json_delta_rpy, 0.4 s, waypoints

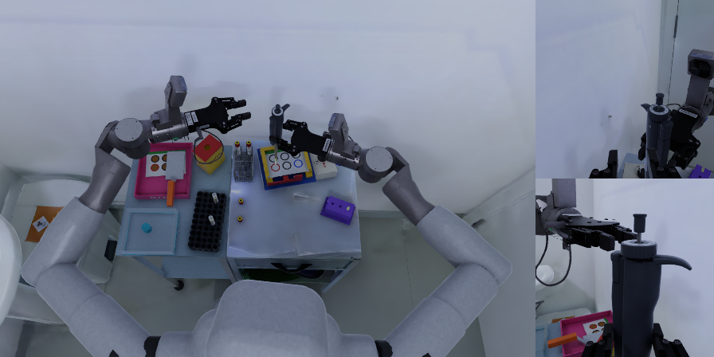R 529 -17 295, 34 94 0, 94 -34 1, 38. L 543 66 373, 33 -94 -8, -94 -34 1, 29. Camera 30 -1 1134, 40 1 -92, 2 -100 0

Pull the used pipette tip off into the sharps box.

{"right": {"position": {"x": -0.6, "y": 2.7, "z": 17.3}, "rotation": {"roll": 0.0, "pitch": 0.0, "yaw": 0.2}, "grip": 0.00}, "left": {"position": {"x": 9.0, "y": 31.1, "z": -41.5}, "rotation": {"roll": 2.1, "pitch": 0.9, "yaw": 0.3}, "grip": 0.43}}
